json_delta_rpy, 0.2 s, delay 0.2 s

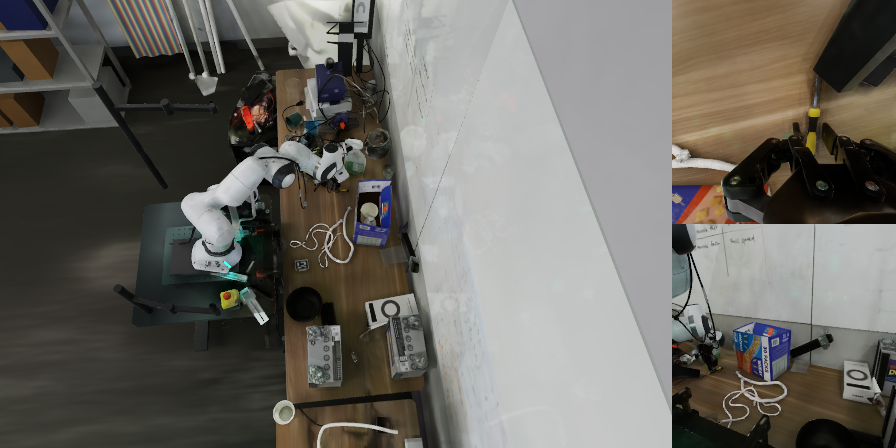R 524 432 27, 8 -4 -100, 24 97 -2, 33. Camera 450 -806 2053, 2 45 -89, 100 -7 -1

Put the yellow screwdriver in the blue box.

{"arm": {"position": {"x": -0.5, "y": -0.2, "z": -0.1}}}
